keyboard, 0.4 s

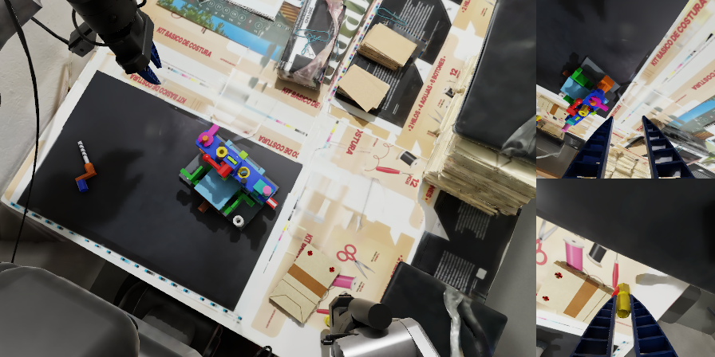R 133 899 -108, -6 100 1, 1 1 -100, 17. L -218 756 384, 23 96 -18, -7 20 98, 37. Camera 971, 0 98 22, 100 0 0

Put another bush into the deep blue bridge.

R> a13 r28 w33 i5 q5 j6 x16 L> d17 r20 s8 k5 q2 l8
